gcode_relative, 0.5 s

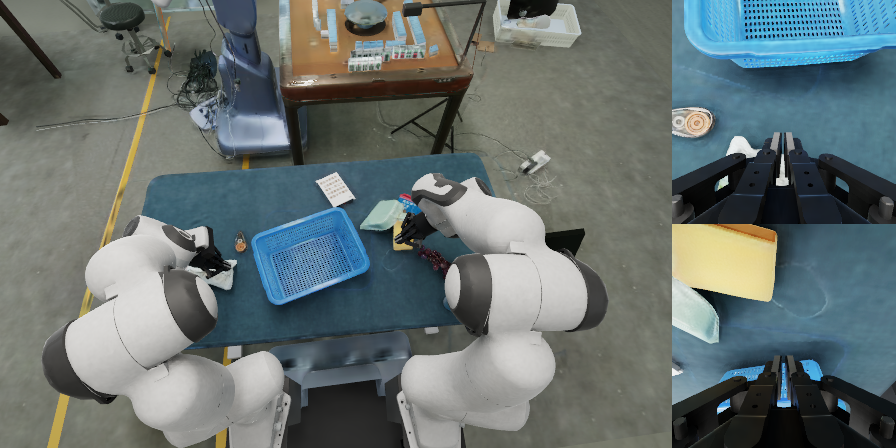R 464 -201 130, -3 55 -84, -99 -10 -3, 5. L 385 371 123, 4 -43 -90, -97 -25 7, 4. Camera -32 4 1146, 48 0 -88, -2 -100 -2

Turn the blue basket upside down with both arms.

T1 G91 G1 X20.2 Y76.4 Z9.2 A5.8 B-16.0 C14.6 S0.0
T2 G91 G1 X-13.5 Y-44.1 Z15.4 A-17.9 B5.0 C8.1 S0.3
